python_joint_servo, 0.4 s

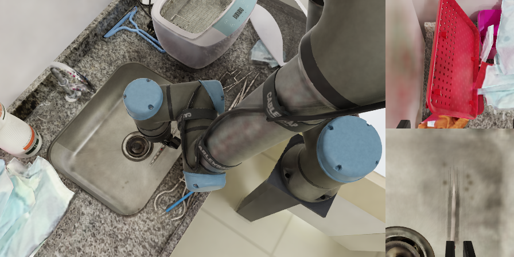R joints -50 -107 -139 -26 87 128, 379 -185 62, -1 -9 -100, -100 -2 1, 11. L joints -45 -53 -111 -85 71 41, 372 364 538, 50 0 -87, 0 -100 0, 88. Camera 157 4 874, 20 -30 -93, -83 -55 0
right.servo_j([-0.880, -1.871, -2.432, -0.449, 1.514, 2.236])
right.gripper.move(0.011)
left.servo_j([-0.784, -0.920, -1.936, -1.478, 1.238, 0.712])
left.gripper.move(0.088)

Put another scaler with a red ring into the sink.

right.servo_j([-0.776, -1.593, -2.389, -0.882, 1.378, 2.298])
right.gripper.move(0.010)
